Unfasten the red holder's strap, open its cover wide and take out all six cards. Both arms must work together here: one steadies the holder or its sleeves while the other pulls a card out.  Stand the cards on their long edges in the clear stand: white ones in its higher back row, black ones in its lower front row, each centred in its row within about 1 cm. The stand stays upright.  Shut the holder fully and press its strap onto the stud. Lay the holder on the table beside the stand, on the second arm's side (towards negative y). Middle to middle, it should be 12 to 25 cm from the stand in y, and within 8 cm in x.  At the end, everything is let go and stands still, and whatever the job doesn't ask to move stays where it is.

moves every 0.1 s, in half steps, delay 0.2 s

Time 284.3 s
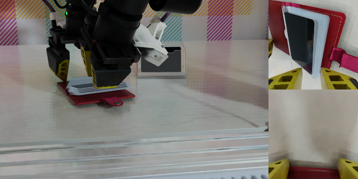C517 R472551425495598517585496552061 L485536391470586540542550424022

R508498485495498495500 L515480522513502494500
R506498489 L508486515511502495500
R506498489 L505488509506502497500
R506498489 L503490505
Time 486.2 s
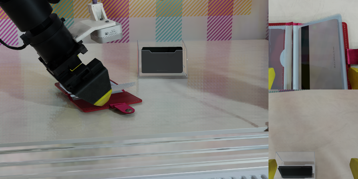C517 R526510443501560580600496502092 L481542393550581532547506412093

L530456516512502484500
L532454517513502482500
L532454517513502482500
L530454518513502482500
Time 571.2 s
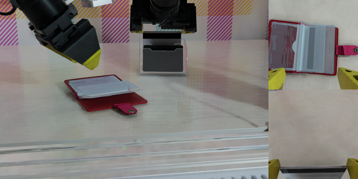C517 R515530457507556583600496495084 L478531392554581524547494412066

hold
hold
hold
hold
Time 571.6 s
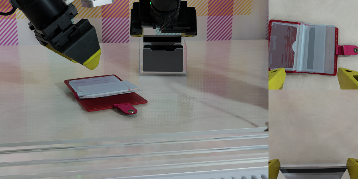C517 R515531457507556583600496495084 L478531392554581524547494412066

hold
R502500500500500500514
R502500500500500500510
R502500500500500500506
hold
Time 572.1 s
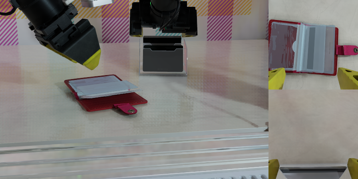C517 R515531457507556583600496495092 L478531392554581524547494412066

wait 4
R500480498
R501462496
R500460500490500501488
R501456506478500501488
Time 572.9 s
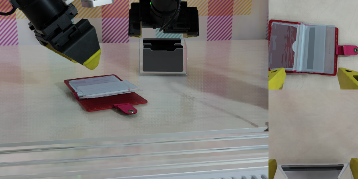C517 R515532457507556582600496495092 L478531392554581524547494412066

R496452514469500504493
R498458512461500507500
R511476506455502504500
R515494496449502501500
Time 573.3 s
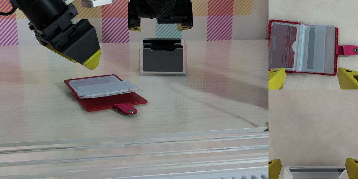C517 R513526459506563577600495496081 L478531392554581524547494412066

R514508490446500498500
R514520488442500498500
R516532484438500497485
R516536484436502497485
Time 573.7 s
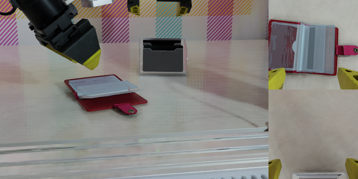C517 R513521462504576565600497497081 L478531392554581524547494412066

R517538482434502499493
R515540478434500499500
R518538474432500498500
R518534470432500498500
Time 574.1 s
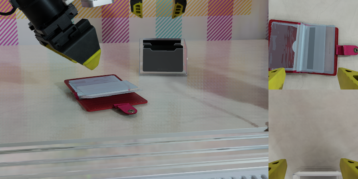C517 R512525465504589545600497497067 L478531392554581524547494412066

R519528464446500496500
R521528454458498496500
R521526450469498494500
R513520463476498497500
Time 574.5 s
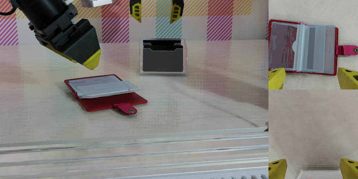C517 R512528467503596529600498496067 L478531392554581524547494412066

R512524471482498498500
R512528475484498498500
R512530475484498496500
R509522477486498498500
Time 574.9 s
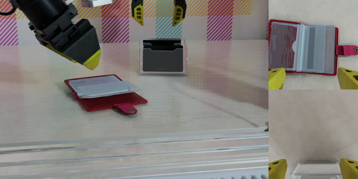C517 R514530464504597523600497497067 L478531392554581524547494412066

R506514483488498498500
R506514483488498498500
R506512485488498500500
R506512485488498500500
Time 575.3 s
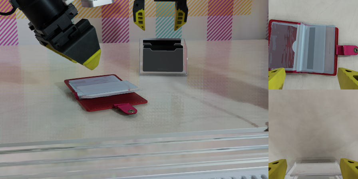C517 R514531463505598521600496497067 L478531392554581524547494412066

R506512487490498499500
R507510491492500499500
R509508491492500497500
R509504493
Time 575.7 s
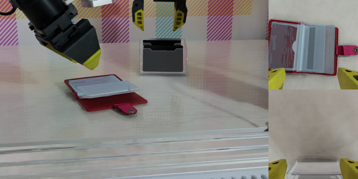C517 R513532462503598520600497498067 L478531392554581524547494412066

R506500497
R502496500
R497492504
R497492506
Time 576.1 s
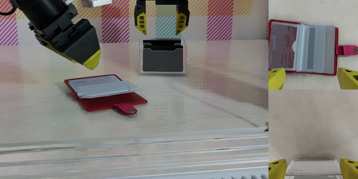C517 R515534461505599516600495498067 L478531392554581524547494412066

R497494504
hold
hold
hold
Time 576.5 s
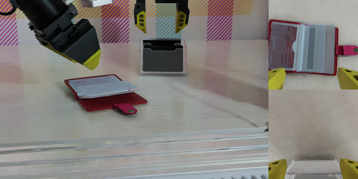C517 R515533461505599517600496498067 L478531392554581524547494412066

R500512498
R499524496
R499532492
R497534492
R493518493506500503500
R489504494507502505500
R489492494509500505500
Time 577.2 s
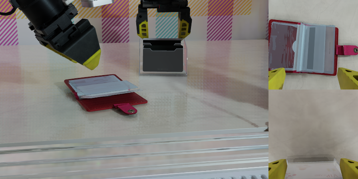C517 R517540458507599513600493499067 L478531392554581524547494412066

R487482494509498505500
R485476490509496507500
R481468489511494508500
R478464487511492508500
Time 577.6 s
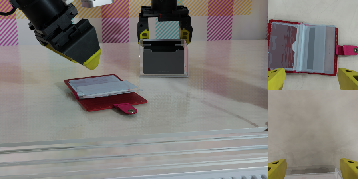C517 R517543458508599512600492499067 L478531392554581524547494412066

R474460486511490508500
R474460486511488508500
R476462485511488508500
R478462485511488508500
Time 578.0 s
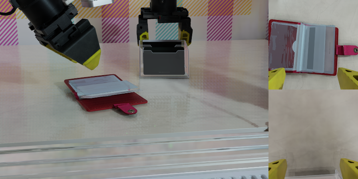C517 R516543455508599512600492501067 L478531392554581524547494412066

R476462485511486508500
R476464485509486507500
R476464485509486507500
R476466485509488507500
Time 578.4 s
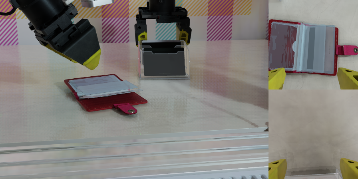C517 R515543453507599513600492506067 L478531392554581524547494412066

R476464483509488509500
R476464483509488509500
R476464483509486509500
R480464487509490509500
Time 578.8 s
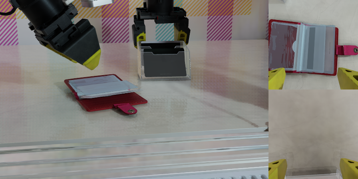C517 R514543451507599513599492510067 L478531392554581524547494412066

R481466491509492507500
R482464496509494507500
R482464496509496507500
R482464496509496509500
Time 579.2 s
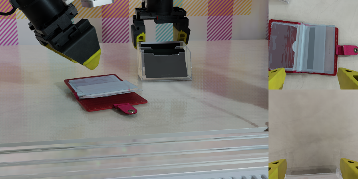C517 R514543450506599513599492513067 L478531392554581524547494412066

R482464498511496510500
R484468498509496507500
R490478501507498505500
R495494503
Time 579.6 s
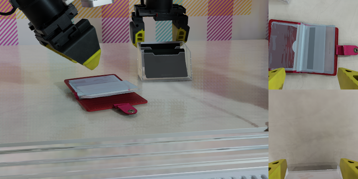C517 R512539449504599516599494514067 L478531392554581524547494412066

R502504502
R502506500
R502506500
R502506500
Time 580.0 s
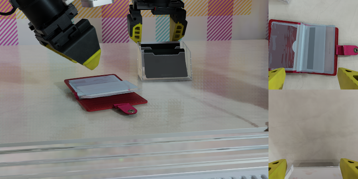C517 R511538450502598518599495515067 L478531392554581524547494412066

R502506500
R502504500
R502504498
R502504498
R502504500
R502504500
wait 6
R499502506 L512502502489506505495
R498500512 L526506504477510507495
R497482520 L536508505468516510500
R492462525 L537510495462520511500
R497452522498498500494 L531510484462520509500
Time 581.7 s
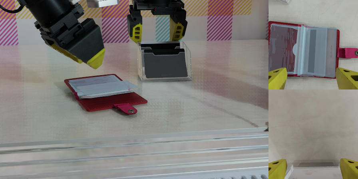C517 R510537451501598519599496515067 L482531396552584518547490412061

R507456511494500497494 L522510475465518507500
R514468500491500493500 L514510470467516505500
R515478496489500492500 L510508469471516506500
R515490494489500492500 L508506471475514503500
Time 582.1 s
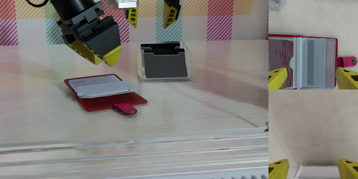C517 R508528455498597522599498515061 L486532398549587505542481411061

R515502494491500493500 L506510475479512503500
R515508494491500493500 L504516474481510503500
R510512497493500493500 L505518478481508503500
R510510499495500495500 L505518480483508504500
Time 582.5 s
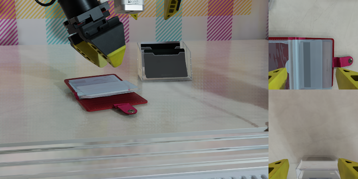C517 R508525454500598520599497515061 L488533398546589496540476412061

R508510501495500495500 L506516483483508504500
R508510501 L506516483483508504500
R506508503 L502512482486508502500
R506506501 L499508480488508502500
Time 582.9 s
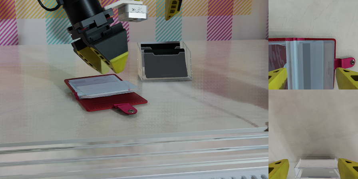C517 R509525454501598519599496515061 L489536399544590492540473412061

L499502478488506500500
L499502480490506499500
L499502480490506499500
L499504480490506499500
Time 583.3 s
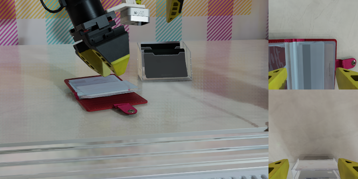C517 R510526454502598517599495515061 L489536399543590491539472412061

L499504482490504501500
L500502488492504499500
L501500494
hold
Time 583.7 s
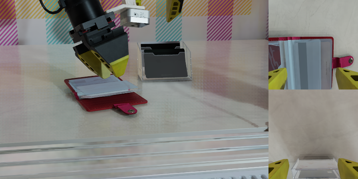C517 R510526454502598517599495515061 L489537397543589486537469413061

hold
hold
hold
hold
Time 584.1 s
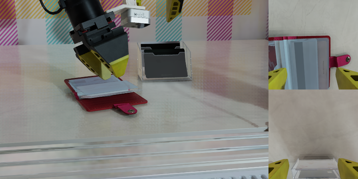C517 R510526454502598517599495515061 L489537396543589485536468412061

L497506504
L497510504
L497512504
L499512506
L499512508
L499512510
L498512512
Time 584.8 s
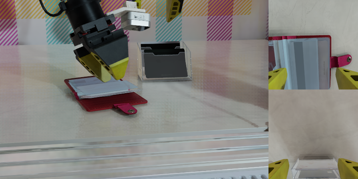C517 R510526454502598517599495515061 L489538396542589484536467413061

L498514512
L498516514
L496518512
L497516510
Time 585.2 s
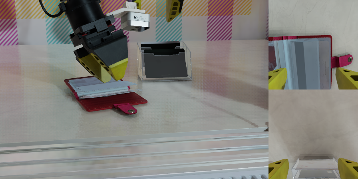C517 R510526454502598517599495515061 L489538397543589484536467412061

L497516508
L497516506
L497514504
L498514502
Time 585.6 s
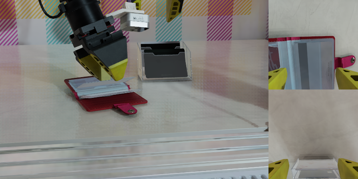C517 R510526454502598517599495515061 L489538398543589485536468412061

L498514502
L498512500
L498510498
L497506495
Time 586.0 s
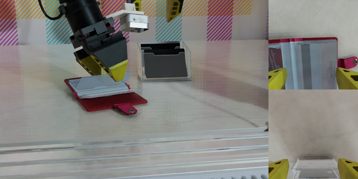C517 R510526454502598517599495515061 L489539399544589486536468412061

L497504494
L497504494
L497504494
L497502494
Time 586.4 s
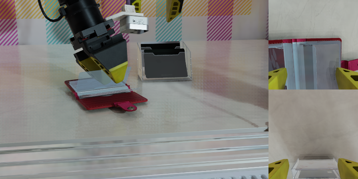C517 R510526454502598517599495515061 L489540399544589486536468412061

L497500494
L497500494
L497500494
L497500495
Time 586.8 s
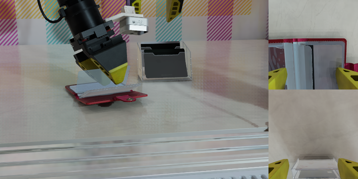C517 R510526454502598517599495515061 L489540399544589486536468412061

L497500495
L497500495
L497500495
L497500495
L497500495
L497500495
L499500496
L497500495
L497500495
L499500496
L496502499500498502490
L494502503500498502490
L493502507500500502486
L494502513500500502490
L494498515509500505495
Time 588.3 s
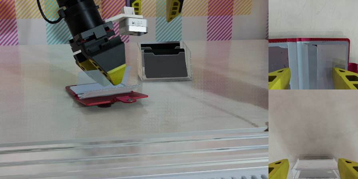C517 R510526454502598517599495515061 L488541399543589486536468412048

L495494520521500509500
L494488525531500512500
L498476532540500514500
L501466538547498513500
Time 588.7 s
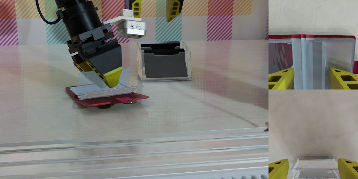C517 R510526454502598517599495515061 L487542398539591487537472412043

L501460551551496511500
L503454563555494508495
L506450576556494506495
L508448584556494502494
